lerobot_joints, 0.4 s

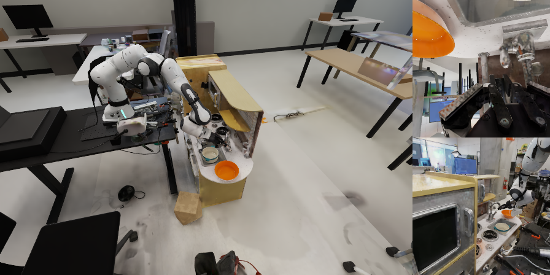R joints -25 64 -10 -84 135 149 -143, 672 -395 125, 80 -12 -59, 16 99 2, 20. Camera 339 -1246 999, 17 72 -67, 97 -23 0
{"j1.pos": -25.0, "j2.pos": 64.0, "j3.pos": -9.6, "j4.pos": -83.8, "j5.pos": 135.3, "j6.pos": 148.6, "j7.pos": -142.7, "grip.pos": 22}

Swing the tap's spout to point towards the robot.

{"j1.pos": -21.8, "j2.pos": 57.8, "j3.pos": -8.2, "j4.pos": -94.5, "j5.pos": 148.2, "j6.pos": 149.9, "j7.pos": -148.1, "grip.pos": 39}
